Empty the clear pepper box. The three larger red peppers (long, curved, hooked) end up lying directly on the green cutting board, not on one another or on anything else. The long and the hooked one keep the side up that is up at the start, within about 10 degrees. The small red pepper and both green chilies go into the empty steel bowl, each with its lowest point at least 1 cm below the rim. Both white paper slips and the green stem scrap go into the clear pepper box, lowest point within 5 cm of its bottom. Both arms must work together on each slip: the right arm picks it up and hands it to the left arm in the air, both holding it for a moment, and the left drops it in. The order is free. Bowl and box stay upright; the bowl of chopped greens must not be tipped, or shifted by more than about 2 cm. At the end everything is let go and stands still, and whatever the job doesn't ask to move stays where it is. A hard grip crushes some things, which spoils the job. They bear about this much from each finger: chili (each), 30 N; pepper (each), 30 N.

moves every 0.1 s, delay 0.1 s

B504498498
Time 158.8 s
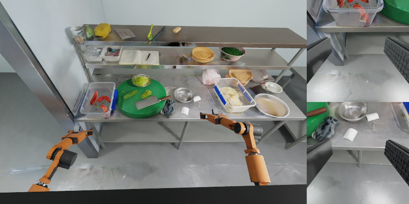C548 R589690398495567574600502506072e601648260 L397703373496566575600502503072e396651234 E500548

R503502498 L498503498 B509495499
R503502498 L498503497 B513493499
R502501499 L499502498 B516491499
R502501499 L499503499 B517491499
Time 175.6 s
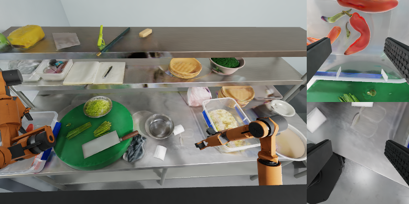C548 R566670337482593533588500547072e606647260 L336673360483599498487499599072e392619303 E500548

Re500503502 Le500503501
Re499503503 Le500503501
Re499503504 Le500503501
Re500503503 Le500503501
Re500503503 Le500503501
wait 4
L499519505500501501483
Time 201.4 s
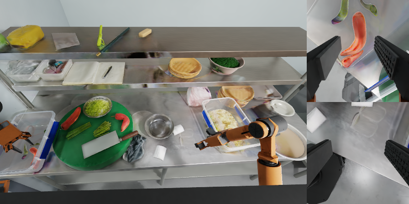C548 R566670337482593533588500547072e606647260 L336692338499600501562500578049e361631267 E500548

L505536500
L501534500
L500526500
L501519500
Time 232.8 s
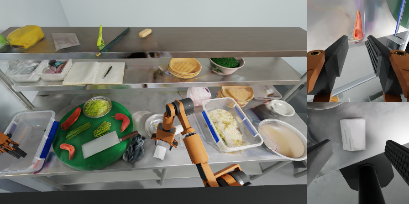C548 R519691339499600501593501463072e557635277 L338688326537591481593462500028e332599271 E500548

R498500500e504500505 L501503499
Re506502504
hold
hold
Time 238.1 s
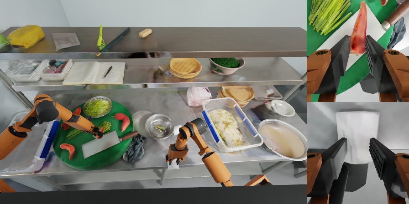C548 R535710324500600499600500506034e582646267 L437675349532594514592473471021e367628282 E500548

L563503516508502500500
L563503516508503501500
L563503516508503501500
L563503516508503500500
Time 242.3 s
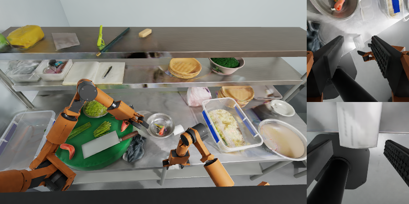C548 R535709317499600499600501506071e584648262 L491652348565576494574436478040e410630294 E500548

L497495497490500494500
L503503497495500497500
L502503499
hold
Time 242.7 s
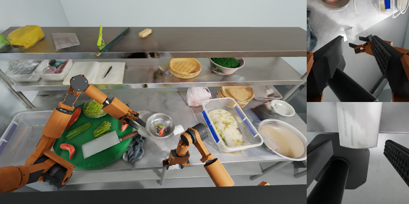C548 R535709317499600499600501506071e584648262 L490651347569571486569430485040e408629296 E500548

hold
hold
R500513499
R500526499
R501524498
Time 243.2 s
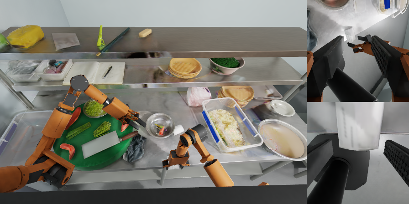C548 R535714317499600500600501506071e584648261 L491651347569571486569429485040e408629296 E500548

R501516499
R500508500
R500503500
hold
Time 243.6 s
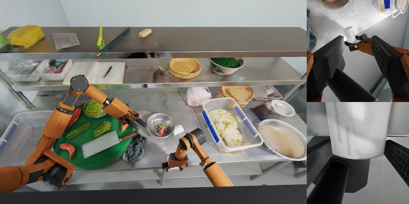C548 R535718317499600500600501506071e584648260 L491651347569571486569429485040e408629296 E500548

hold
hold
R500500500500500500471 L500501500500500500513
R500500500500500500471 L500501500500500500513
R500500500500500500478 L500500500500500500509
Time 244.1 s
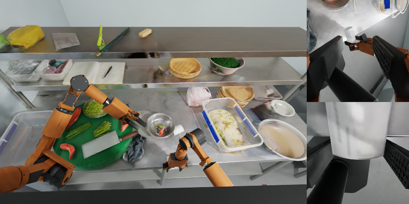C548 R535719317499600500600501506059e584648260 L491651347569571486569429485047e408629296 E500548

R500500500500500500490
R500500500500500500490
R500500500500500500490
hold
R500491500
R500482500
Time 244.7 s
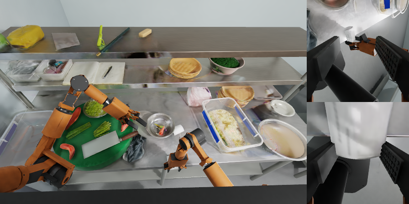C548 R535718317499600499600501506053e584648260 L491651347569571486569429485052e408629296 E500548

R499474508
R499469517
R494470536503496502490
R489474549506491505490 Le493499502
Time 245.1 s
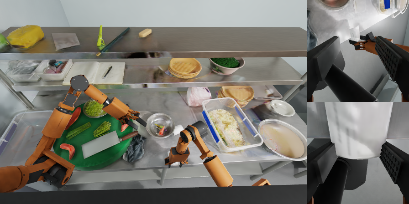C548 R535707322500600500600500507053e584647265 L491651347569571486569429485052e408629296 E500548

R483475539510482509490 Le492498503
R479476524513475511490
R478478514514474512490
R478479510515474512490
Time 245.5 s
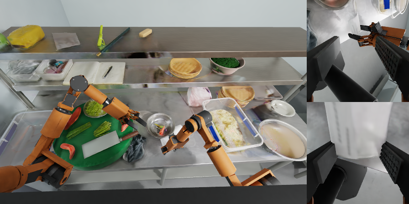C548 R526696336483598513592511537053e588644272 L491651347570570486569429485052e406629296 E500548

R478479509515473512490
R478479509514473512490
R478479509514474512490
R479478509514474512490
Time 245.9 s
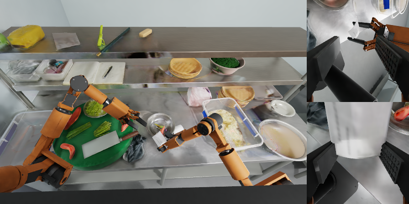C548 R516687340459588522566513574053e598645271 L491651347570570486569429485052e406629296 E500548

R481480508512476511490
R482482508511478511490
R485485506509482509490e506497505 Le494499502
R488488505507486507490e502498505 Le494499502
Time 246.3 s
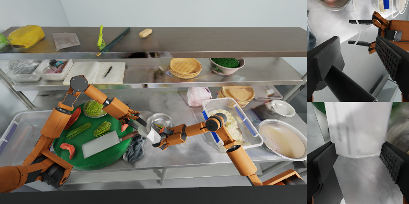C548 R507678344436575517531504595053e606643273 L491651347570570486569429485052e406629296 E500548

R491492503505490505490 L510511497
R494494503503494503490 L520521494
R497497502502497502490 L522522493
L519520494
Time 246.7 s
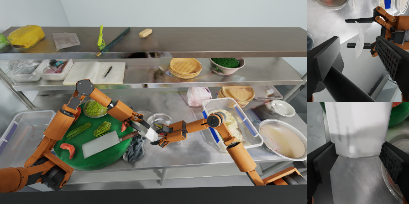C548 R504675345431571515521500598053e606643275 L496656346570570486569429486052e408630295 E500548

L514514495
L509510497
L505505499e494499503
L502502499e493498504
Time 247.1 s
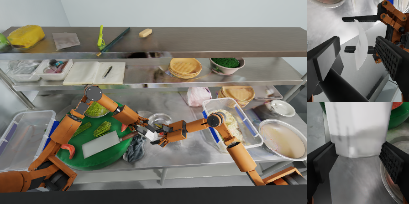C548 R504675345430570515520500598053e606643275 L501661344570570486569429485052e410632293 E500548

hold
hold
hold
L500500500500500500460
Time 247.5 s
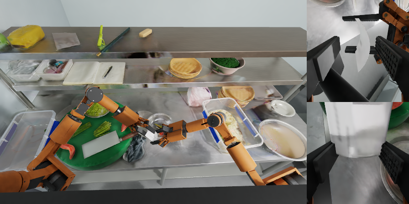C548 R504675345430570515520500598053e606643275 L501662344570570486569429485052e409631293 E500548

L500500500500500500460
L500500500500500500460
L500501500500500500479
L500500500500500500495
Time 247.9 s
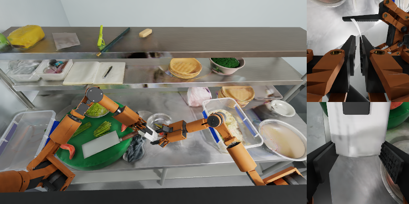C548 R504675345430570515520500598053e606643275 L501662344570571486569429485006e409631293 E500548

L500500500500500500495
L500501500500500500495
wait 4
R500500500500500500520
R501501499500500500520
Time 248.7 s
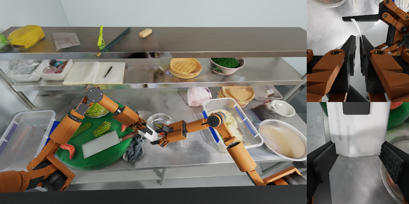C548 R504675345430570515520500598054e606643275 L501662344570570486569429485006e409631293 E500548

R500501499500500500517
R500501500500500500506
hold
hold
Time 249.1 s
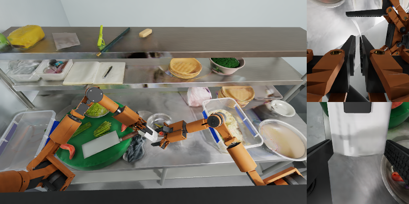C548 R504675345430570515520500598071e607643274 L501662344570570486569429485006e408631293 E500548

hold
R512488497 L487488503
R525476495 L475476506
R532482503494513499500 L457478508500498504495
R533492512488526498500 L444485507499496508495
R527503516487531498500 L436495506499494511495
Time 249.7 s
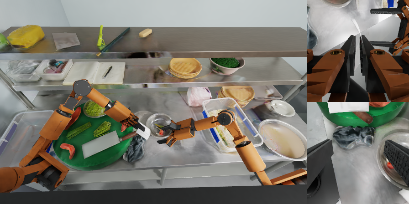C548 R514668345433572519533507594071e611642274 L488654345567573487572432487006e401629296 E500548

R521510518487532498500 L434503505499493512495
R518513517487532498500 L433506505499492512495
R518513518487531499500 L434505505498492513495
R518513518486531499500 L434505504498493513495
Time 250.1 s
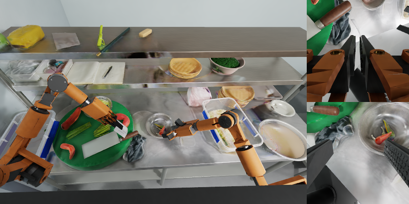C548 R524672353448579533573522565071e606644271 L461655347555583491583445497006e387626296 E500548

R518512518486532498500 L434505504499493512495
R517512518486532498500 L433505504498492512495
R516512518486532499500 L433505504498492513495
R517512518487532499500 L433505505499492513495
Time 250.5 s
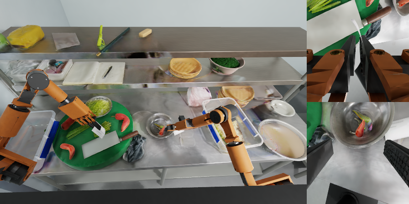C548 R532678360467587535594529517071e594644274 L433657348540592493592461508006e374622294 E500548

R517512517487531498500 L433505504498493513495
R517511517486531498500 L433505504498492512495
R517511518486532499500 L433505504499492512495e479490494
R516511518486532499500 L433505504498492513495e480490495
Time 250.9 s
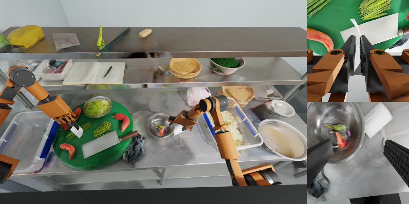C548 R540684367485595528590525465071e583639283 L405659350523597495596478520006e362616292 E500548

R516511518486532498500 L433504504498492513495
R515509517487529498500 L433504504498493513495
R514509516488527499500 L433505503498493512495
R512507513490523499500 L434504503499492512495
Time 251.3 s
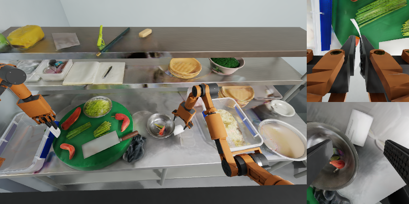C548 R547689374496599511564511424071e575629295 L377661351505600493595497531006e354611290 E500548

R510505511492519499500 L433504504499492513495
R507504508495513500500 L434509504498492513495
R505502506497508500500 L435513503498492512495
R502501503498504500500 L443526502498493511495
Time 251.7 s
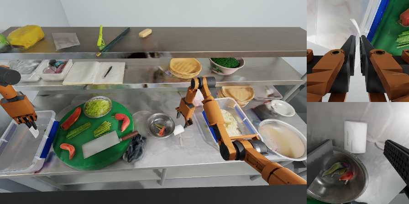C548 R550691378499600501543502410071e573621304 L349664352488599490590515542006e347605288 E500548

L449538502499494510495e502505497
L466547502499497506495
L480552500499498504495
L490545500
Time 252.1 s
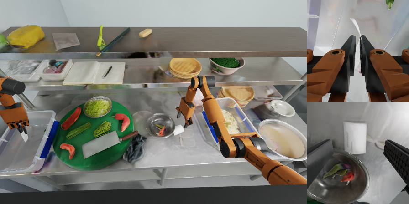C548 R550691378499600500542501409071e573619305 L331680353477597487584526548006e347606287 E500548

L496537500
L499527500
L500518499
L501509500
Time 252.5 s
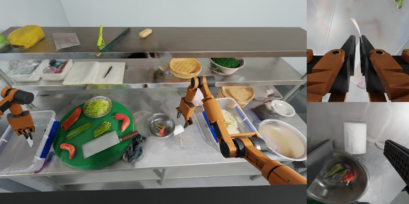C548 R550691378499600500541501409071e573619305 L329695353476596487583527548006e350610288 E500548

L500503500
hold
hold
hold
R500501500500500500465 L500500500500500500531
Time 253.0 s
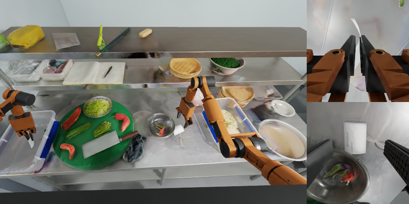C548 R550691378499600500541501409071e573619305 L329696353476596487583527548006e351611287 E500548

R501501500500500500465 L500500500500500500531
R500500500500500500473 L500500500500500500525
R500500500500500500492 L500500500500500500507
hold
